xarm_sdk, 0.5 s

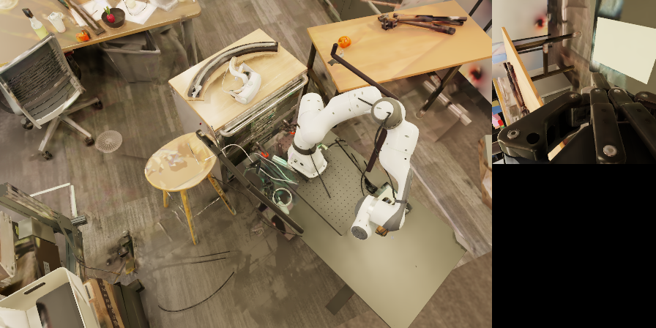R -95 473 143, -88 -5 -47, 47 -7 -88, 0. Camera 778 449 1584, -30 -35 -89, -76 65 0
arm.set_servo_cartesian([-95.3, 472.8, 142.5, -117.9, 4.7, 90.8])
arm.set_gripper_position(0)

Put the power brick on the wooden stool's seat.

arm.set_servo_cartesian([-68.4, 474.2, 115.9, -118.5, 4.9, 92.1])
arm.set_gripper_position(434)
